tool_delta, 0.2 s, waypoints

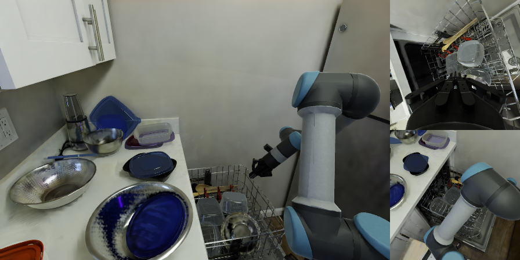R 304 612 791, -58 81 13, 79 59 -18, 1. Camera 534, 0 41 91, 100 -1 0

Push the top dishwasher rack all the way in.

R554602513494499499499
